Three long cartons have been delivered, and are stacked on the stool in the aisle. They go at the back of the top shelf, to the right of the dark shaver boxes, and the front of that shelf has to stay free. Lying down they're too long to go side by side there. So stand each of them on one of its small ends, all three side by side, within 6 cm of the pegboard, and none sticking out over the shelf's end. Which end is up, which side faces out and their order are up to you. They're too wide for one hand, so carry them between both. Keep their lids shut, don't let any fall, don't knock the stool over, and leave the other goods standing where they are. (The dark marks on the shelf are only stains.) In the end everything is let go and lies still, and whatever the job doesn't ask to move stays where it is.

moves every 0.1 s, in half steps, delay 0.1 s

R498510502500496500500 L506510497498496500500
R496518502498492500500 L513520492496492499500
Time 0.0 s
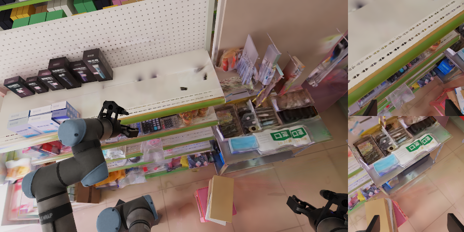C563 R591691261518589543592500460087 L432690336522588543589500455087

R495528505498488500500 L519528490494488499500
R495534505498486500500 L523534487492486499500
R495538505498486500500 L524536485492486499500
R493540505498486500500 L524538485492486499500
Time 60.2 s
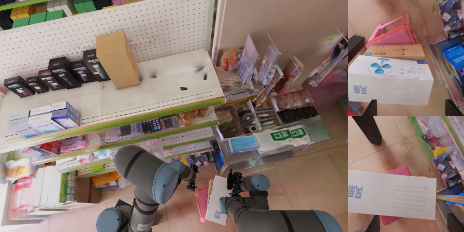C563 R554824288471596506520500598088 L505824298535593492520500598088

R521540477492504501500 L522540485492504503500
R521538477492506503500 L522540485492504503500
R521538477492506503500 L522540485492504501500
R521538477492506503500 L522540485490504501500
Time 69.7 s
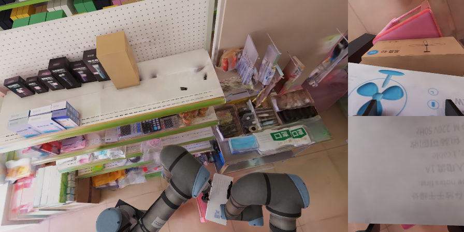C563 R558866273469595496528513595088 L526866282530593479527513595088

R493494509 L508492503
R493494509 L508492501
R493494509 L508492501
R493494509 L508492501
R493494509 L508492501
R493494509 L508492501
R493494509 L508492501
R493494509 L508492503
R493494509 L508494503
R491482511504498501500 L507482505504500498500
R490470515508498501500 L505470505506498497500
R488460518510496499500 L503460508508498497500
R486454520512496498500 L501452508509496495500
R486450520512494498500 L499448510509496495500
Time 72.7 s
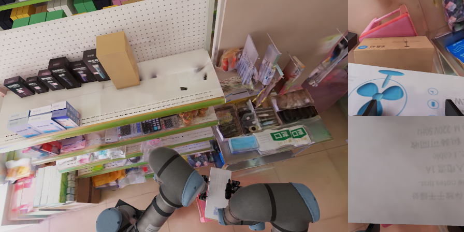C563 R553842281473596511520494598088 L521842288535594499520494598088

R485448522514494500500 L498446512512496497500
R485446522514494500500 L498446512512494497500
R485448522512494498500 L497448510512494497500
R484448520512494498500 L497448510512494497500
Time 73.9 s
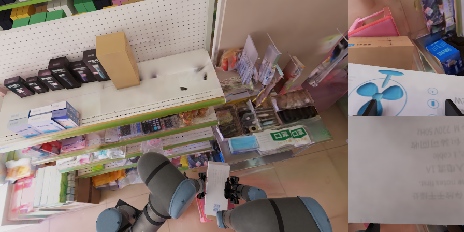C563 R550825287474594523513480597088 L518825292537592514513480597088

R484450520512494500500 L498448512512496497500
R484448520512494500500 L498448512512496497500
R484448520512494500500 L498446512512496497500
R484448520512494500500 L498446512512496497500
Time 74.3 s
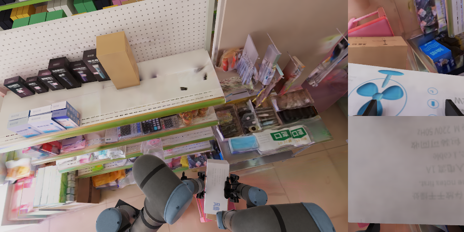C563 R549819289474593526511476596088 L517820293537591519511475596088

R482448520512494500500 L498446512512496497500
R482448520512494500500 L496448513512496497500
R482450520512494500500 L495448511512496497500
R482450520512494500500 L496448513512496497500
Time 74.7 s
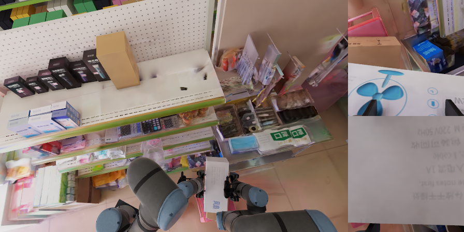C563 R548814292474592530509471595088 L515814295537590524509471595088

R484450520512494500500 L498448512512496497500
R484450520512494500500 L498448512510496497500
R482448520510494501500 L498448512510496497500
R482448520510494501500 L498448512510494499500
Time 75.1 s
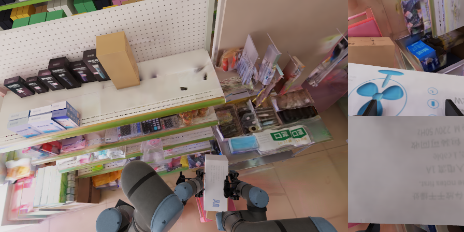C563 R547808294474590534507467594088 L514809296537588528507467594088

R482448520510494501500 L496448513510494499500
R482448520510494501500 L496448513512494498500
R482450520512494500500 L496448513512496497500
R483450522512494500500 L496448513512496497500
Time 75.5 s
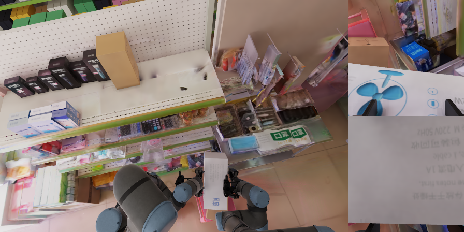C563 R546803296473589537505463593088 L513803298536587533505463593088

R483450522510494501500 L496448513510496497500
R482450520510492501500 L496448513510496497500
R482448520510492503500 L496448515510496497500
R482448520510492503500 L496448515510496499500
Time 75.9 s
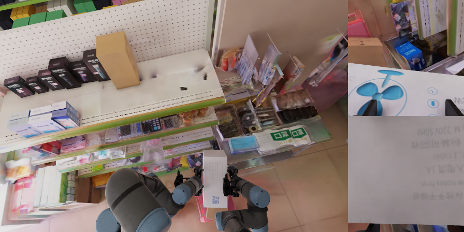C563 R545798298473588540503459591088 L512798299536586537503459591088

R482448520510494503500 L496448515510496499500
R480448521510494503500 L496448515510496499500
R482450520510494501500 L496448515510496499500
R482450520510494501500 L496448513510496499500
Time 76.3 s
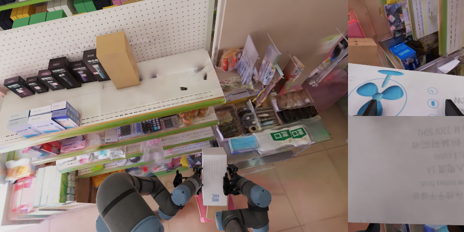C563 R544792301472586543501456590088 L511792301535584541501456590088

R482450520510494501500 L496448513510496497500
R482450520508494501500 L496448515510496497500
R480450521508494503500 L496448515510496497500
R480450521508494503500 L496448515508496499500
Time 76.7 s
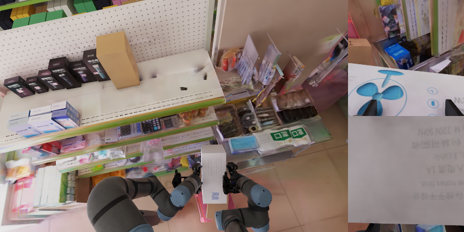C563 R543787303471584545499453588088 L510787303534583545499453588088

R480450521508494503500 L496448515508496499500
R480448521508494503500 L496448515508496499500
R482448520508494501500 L496448515510496499500
R482448520508494501500 L496448515510496497500
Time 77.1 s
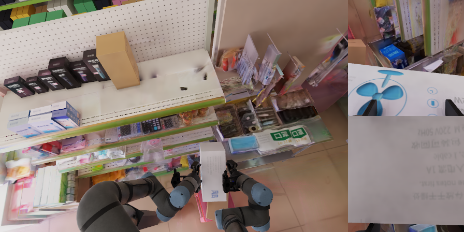C563 R541781305470583547498450587088 L509781304533581548498450587088

R480448521508494501500 L496448515508496497500
R481450523508494503500 L496448517508496497500
R481450523508494503500 L496448517508496499500
R481448523508494503500 L496448517508496499500
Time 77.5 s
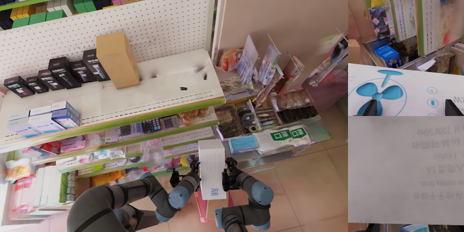C563 R540776307470582549496448585088 L507776306533580551496447585088

R480448521508494503500 L496448517508496499500
R480448521508494503500 L496448517508498499500
R480448521508494501500 L496448517508498499500
R480448521508494501500 L494448517508498497500
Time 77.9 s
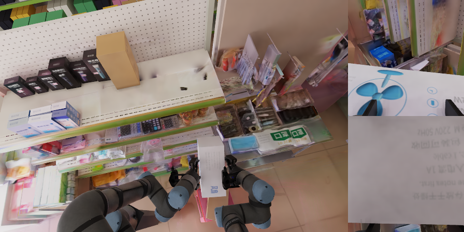C563 R539771310468580551495445583088 L506771308531578554495445583088

R480448521508494501500 L494448517508498497500
R480448521506494503500 L494448517506496497500
R480448521506494503500 L496448517506496499500
R480448521506494503500 L494448517506496499500
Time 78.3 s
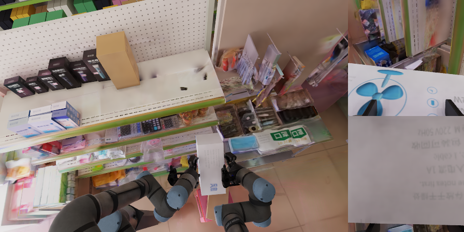C563 R538765312468579552494443582088 L505765310531577556494443582088

R480448521506494503500 L494448517506496499500
R480448521506494503500 L494448517506498499500
R480448521506494501500 L494448517506498499500
R480448521506494501500 L494448517506498499500
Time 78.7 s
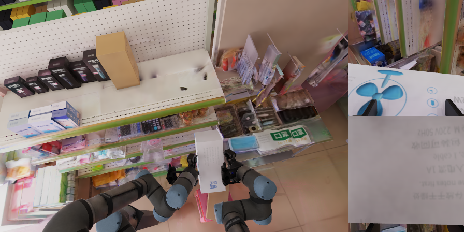C563 R537760315466577554493441581088 L504760312529576558493441580088

R480448521506494501500 L494448517506498499500
R480448521506494501500 L494448517506498499500
R480448519506494503500 L494448517506498497500
R478448519506494503500 L494448517506498497500
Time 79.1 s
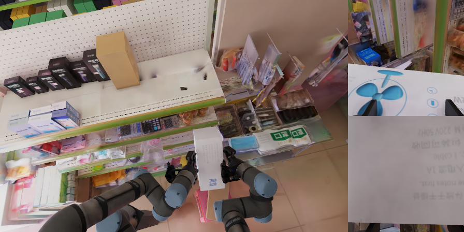C563 R535754317466576555491440579088 L503755314528575560492439579088

R478448519506494503500 L494448517506496497500
R478448521504494501500 L494448517506496499500
R480450521504496501500 L494450517506496499500
R480450521504496501500 L494450517
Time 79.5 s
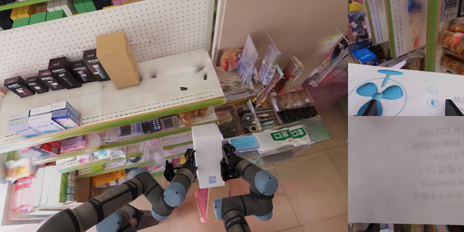C563 R534749320464575555490438578088 L501749316528573562491438578088

R480450519504496501500 L494450517
R480448519504496501500 L494448519504498499500
R478448519504494501500 L494448519
R478448521504494501500 L494448519
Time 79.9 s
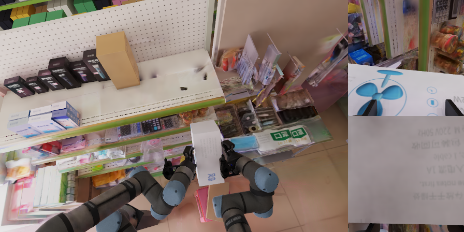C563 R533744322464575556490437577088 L500744318526573563490437577088

R478448521504494503500 L492448519504498499500
R478448519504494503500 L492448517
R478450519504494503500 L494450517504498498500
R478450519504496501500 L494450517
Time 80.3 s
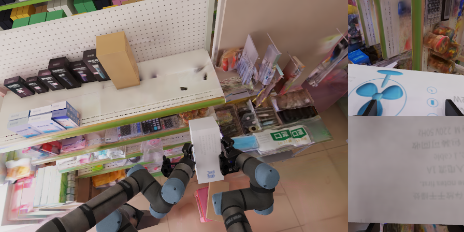C563 R531739325463574556489436576088 L499739320525572564489436576088

R478450519 L494450517504498498500
R478448519502496502500 L494448519
R478448519 L494448519
R478448519502496502500 L494448519504498498500
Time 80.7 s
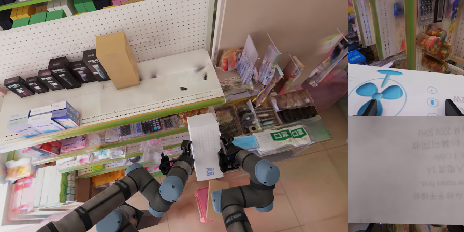C563 R530733327462573557488435575088 L498733322525571565488435575088

R478450519502494502500 L494448517
R478450519502494502500 L492448517
R478450519502494502500 L492450517
R478450519 L492450519502498500500
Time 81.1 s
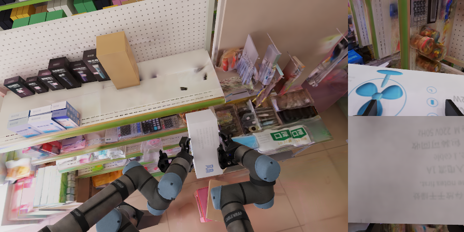C563 R529728330462573557487435575088 L496728324524571566487435575088

R478450519 L494450519
R478450519 L494450519
R478450519 L492448519
R478450519 L492448519
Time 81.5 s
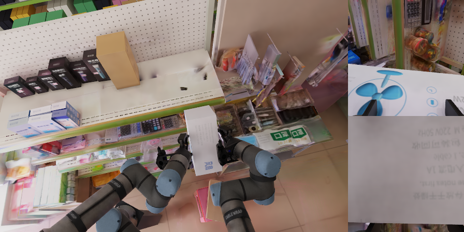C563 R527723332461573557486435574088 L495723326523571567487434574088

R478450519502496502500 L492448519
R478450519 L494448519502500498500
R478450519 L494450519
R478450519 L494450519
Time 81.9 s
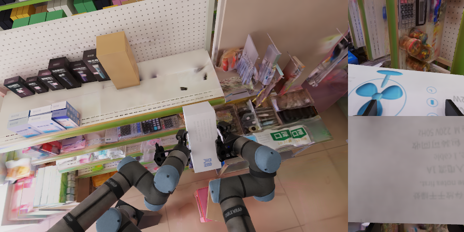C563 R526718335461572557486434574088 L493718329523571567487434574088

R476452519500496502500 L492450519500498498500
R476452521 L492450519
R476454521 L492450519
R476454521498496502500 L492450519
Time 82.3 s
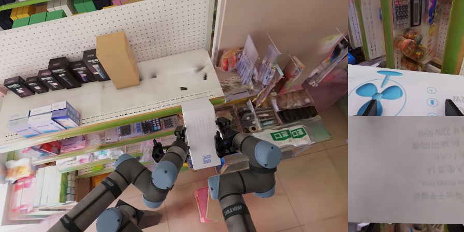C563 R524712337460572557486434574088 L492712331522571567486434574088

R476454521 L492452519
R476454521 L492452519
R476454519 L492452519500500498500
R476454519498496502500 L492452519
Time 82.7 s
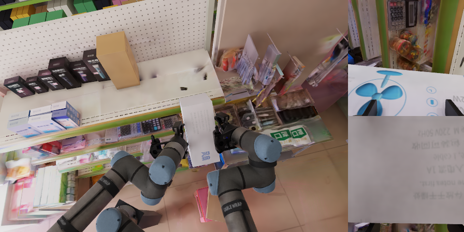C563 R523707340460573556485435574088 L491707334522571567485435574088

R476454519 L492452519
R476454521 L492452519
R476454521 L493452521498500498500
R476454521498496500500 L493452521
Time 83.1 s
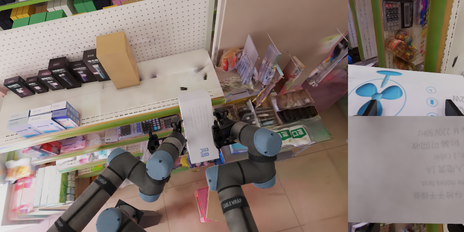C563 R521702343460573555485435575088 L489702336522571567485435574088

R476454521 L493452521
R474454521 L491452521
R476454521 L493452521
R474456521 L491452521499500496500
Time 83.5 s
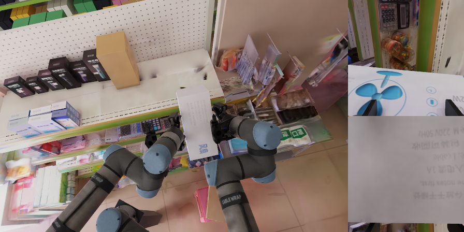C563 R520697345460573555484436575088 L488697339521572566485436575088

R474456521 L493452521
R475456523498498502500 L491452521
R475456523 L491452521
R475456523 L491452523
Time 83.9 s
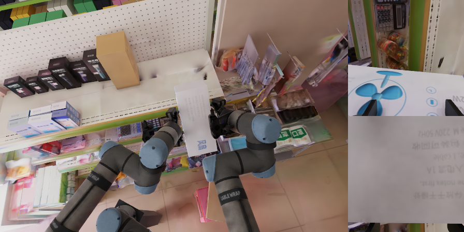C563 R518692348460574554484436575088 L486692342521572566484436575088

R475456523498496500500 L491454523498502498500
R475456523 L491454523
R474458521 L491456523
R475458523 L491456523
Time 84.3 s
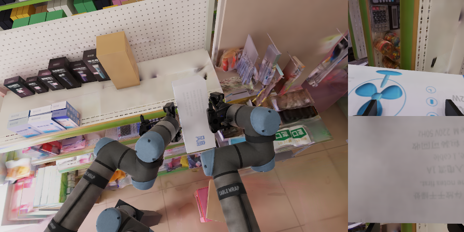C563 R517687351459574553484437576088 L484687345522573565484437576088

R475458523 L491456525
R473460524498498502500 L491456525
R473460526 L489456528
R471460526 L489458528
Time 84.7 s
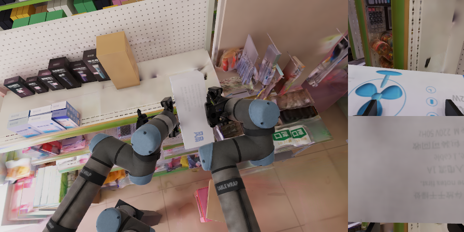C563 R515682354459574553483437576088 L483683348522573565484437576088

R471460526 L489458528
R471460526 L489458528
R473460526 L489458528
R473460526 L489460528
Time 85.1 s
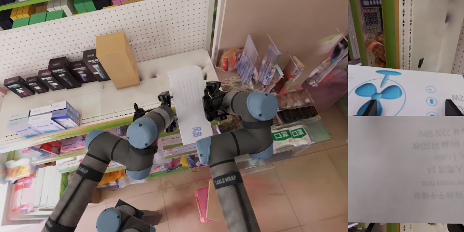C563 R513678358459575553484437576088 L481678351522573565484437576088

R471462528 L490460530
R471462528 L488462530
R469464528 L488462530
R470464530 L488462532
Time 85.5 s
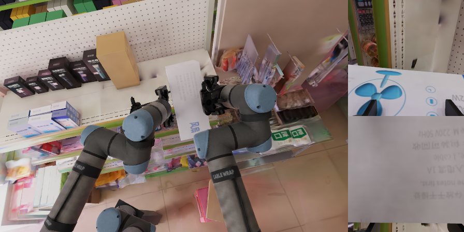C563 R511674361459575553484437576088 L479674355522573565484437576088

R470464530 L488462532
R470464530502498502500 L488462532
R469466528 L488464532502500498500
R468468530 L486466532504502499500
